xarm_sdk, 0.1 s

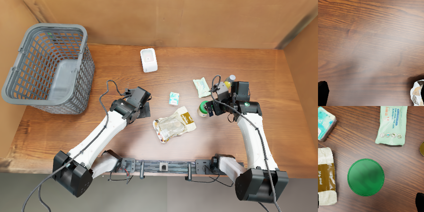R 287 -229 170, 45 19 -87, 40 -92 0, 98. L 245 154 159, 38 8 -92, 16 -99 -2, 95. Camera -41 38 943, 37 0 -93, 2 -100 1
right.set_servo_cartesian([286.7, -229.1, 169.5, 179.9, -29.5, 23.3])
right.set_gripper_position(845)
left.set_servo_cartesian([245.3, 153.6, 159.3, -178.8, -22.8, 8.6])
left.set_gripper_position(821)

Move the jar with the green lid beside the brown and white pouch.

right.set_servo_cartesian([282.8, -227.9, 167.8, 180.4, -28.7, 23.7])
right.set_gripper_position(850)
left.set_servo_cartesian([245.4, 153.6, 159.3, -178.8, -22.8, 8.6])
